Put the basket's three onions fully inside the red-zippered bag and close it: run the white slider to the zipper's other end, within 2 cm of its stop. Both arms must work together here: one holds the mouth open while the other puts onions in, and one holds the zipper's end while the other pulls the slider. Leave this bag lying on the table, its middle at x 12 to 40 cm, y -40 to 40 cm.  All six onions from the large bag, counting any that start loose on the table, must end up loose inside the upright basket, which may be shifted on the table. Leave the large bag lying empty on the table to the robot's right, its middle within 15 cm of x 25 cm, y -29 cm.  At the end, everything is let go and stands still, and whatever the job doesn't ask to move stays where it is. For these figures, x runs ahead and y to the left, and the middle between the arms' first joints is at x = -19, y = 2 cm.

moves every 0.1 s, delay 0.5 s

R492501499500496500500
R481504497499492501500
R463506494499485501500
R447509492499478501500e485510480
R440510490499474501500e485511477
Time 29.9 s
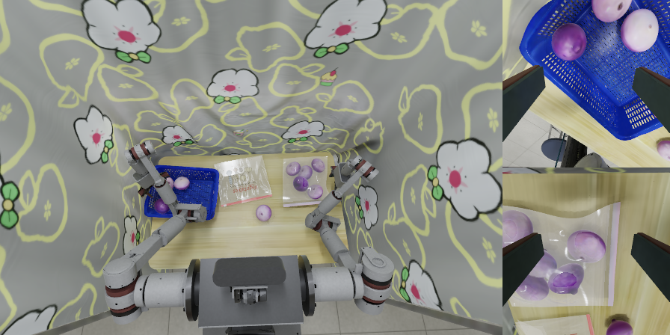C569 R597799338502600501504501400078e569788293 L396785328502599490574506567079e425777301

R440510488499474500500
R439510487499474501500
R438510486498474501500e484506479
R439511484498475501500e490507481
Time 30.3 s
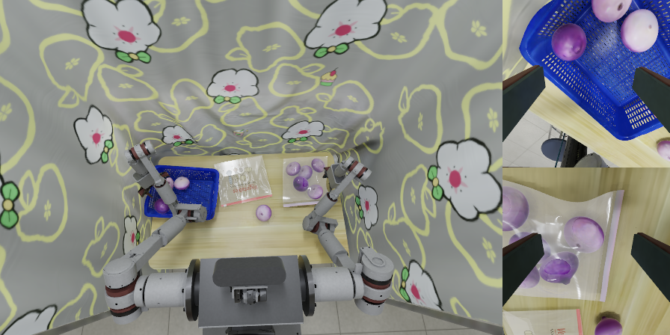C569 R583800336502600502524501403078e565790289 L396785328502599490574506567079e425777301

R441512483499474500500
R441512481499474500500
R440512479499475501500
R442512479498476501500e494503487
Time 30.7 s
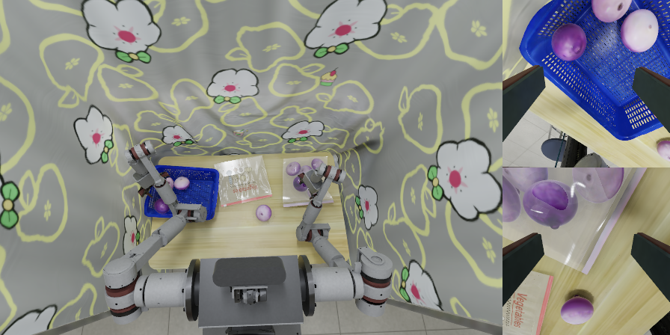C569 R559804331502600503558501418078e558793279 L396785328502599490574506567079e425777301

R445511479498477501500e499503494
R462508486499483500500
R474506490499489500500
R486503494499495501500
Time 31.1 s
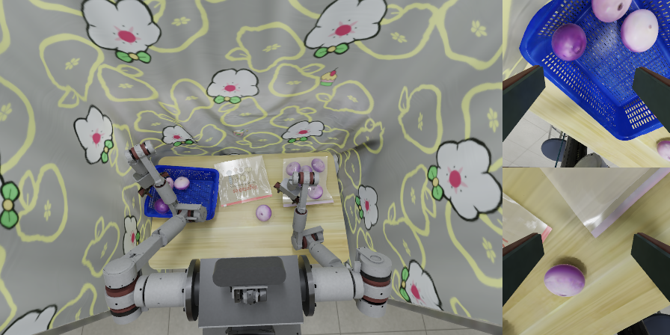C569 R536808323502600502583500444078e553795272 L396785328502599490574506567079e425777301

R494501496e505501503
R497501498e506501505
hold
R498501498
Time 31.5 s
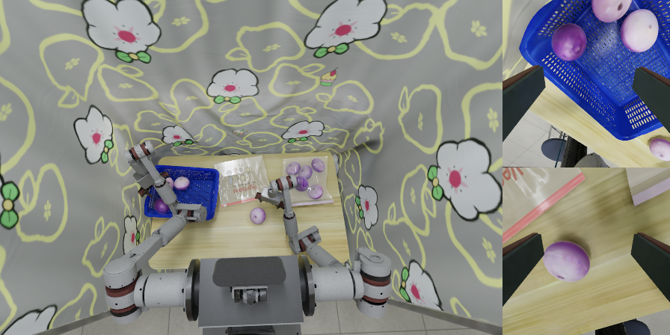C569 R521811318501600502594499465078e551796269 L396785328502599490574506567079e425777301

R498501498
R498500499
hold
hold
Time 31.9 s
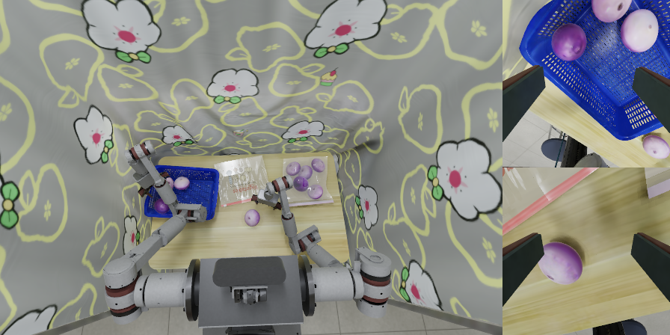C569 R517812316500600501595501468078e551796269 L396785328502599490574506567079e425777301

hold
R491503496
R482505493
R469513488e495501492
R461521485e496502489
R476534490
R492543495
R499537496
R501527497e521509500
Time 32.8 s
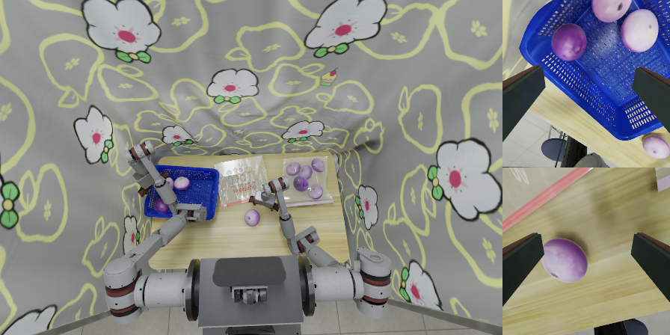C569 R513814314500600501595500468078e550796267 L396785328502599490574506567079e425777301

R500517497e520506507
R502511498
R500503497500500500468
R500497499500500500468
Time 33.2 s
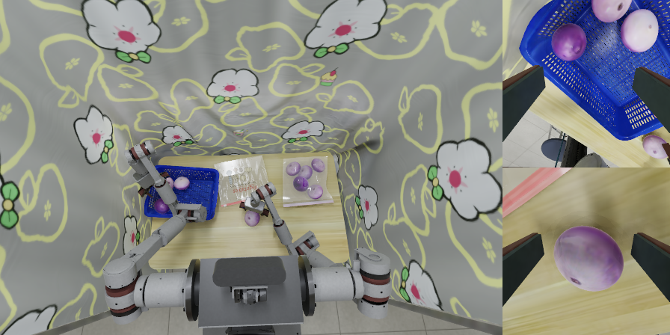C569 R503829311500600501595501469078e552799261 L396785328502599490574506567079e425777301

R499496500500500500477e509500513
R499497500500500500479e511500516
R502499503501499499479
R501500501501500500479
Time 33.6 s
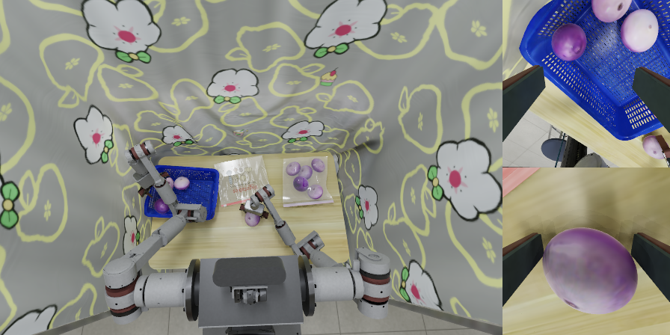C569 R503834310500600501595501469070e557801261 L396785328502599490574506567079e425777301

hold
hold
hold
hold
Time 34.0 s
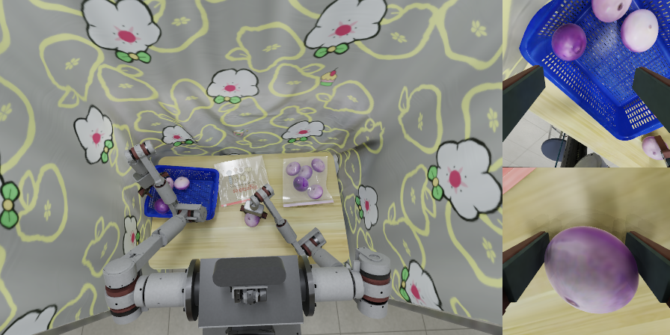C569 R503833309500600501595501469068e559801264 L396785328502599490574506567079e425777301

R498490500
R495480500
R487467503
R481458504e479479531
R478466506505491502490e492485529
R479477509510483504490
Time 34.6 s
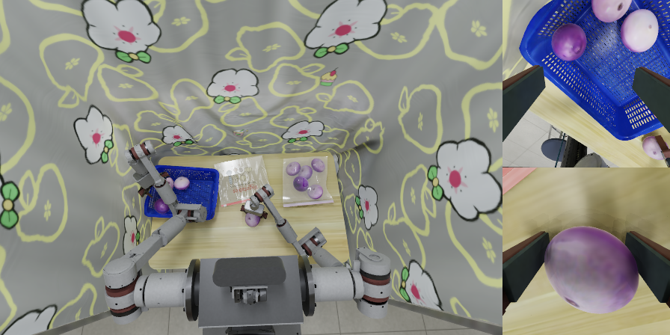C569 R503833309500600501595500469068e559800265 L396785328502599490574506567079e425777301

R474480510513478506490
R468478512516475507490
R466478512516474507490e513494522
R464479512516474507490e516493525
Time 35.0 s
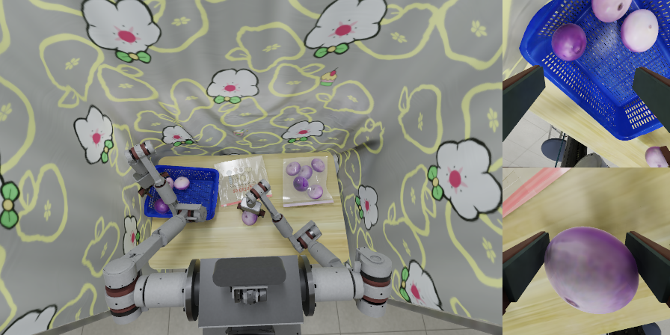C569 R498820310500600502595501470068e554796272 L396785328502599490574506567079e425777301

R466482514517474507490
R466484512516474507490
R466486512515476507490
R465487513514477507490
